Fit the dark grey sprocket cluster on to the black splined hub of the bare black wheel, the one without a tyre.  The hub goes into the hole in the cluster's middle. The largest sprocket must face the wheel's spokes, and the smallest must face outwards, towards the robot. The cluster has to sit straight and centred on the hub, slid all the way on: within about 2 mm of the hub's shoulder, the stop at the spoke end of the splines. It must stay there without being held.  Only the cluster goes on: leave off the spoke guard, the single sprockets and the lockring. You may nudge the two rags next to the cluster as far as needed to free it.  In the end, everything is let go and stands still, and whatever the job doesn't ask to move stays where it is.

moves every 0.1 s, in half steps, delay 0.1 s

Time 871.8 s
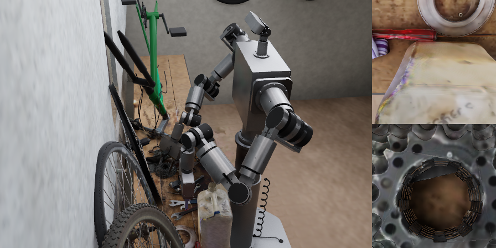C534 R472850656466588467431500572073e523762735 L499787532497600501490499599078e546744498

R505432505501492519490
R509420505501488525490
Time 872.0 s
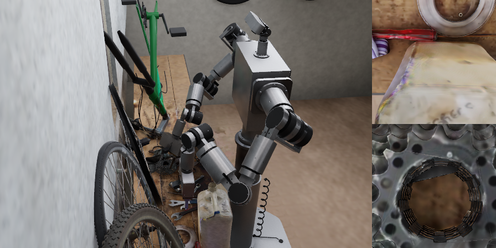C534 R472842656462586466429496570073e522762740 L499787532497600501490499599078e546744498

R509412496501484534490
R510408488501480540490
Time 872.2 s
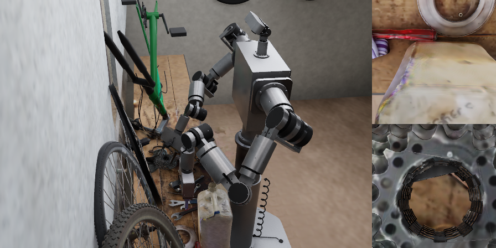C534 R473835656456583465427489568073e521762744 L499787532497600501490499599078e546744498

R510416474501478542490
R506424464501480542490
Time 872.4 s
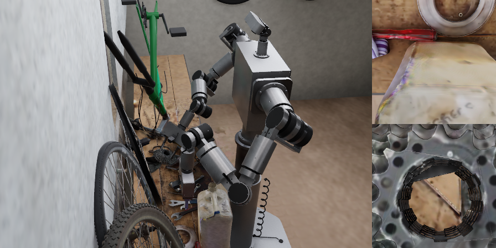C534 R474826654446575462425478562073e521763747 L499787532497600501490499599078e546744498

R505428460501480542490
R505426460500480544490
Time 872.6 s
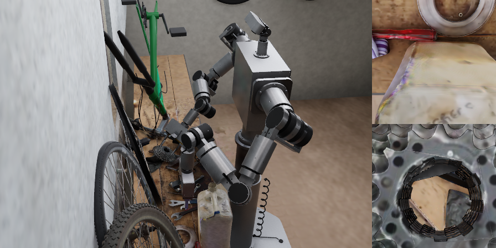C534 R474816650437564456425463555073e522763746 L499787532497600501490499599078e546744498

R508426458500480544490
R508426458501480542490
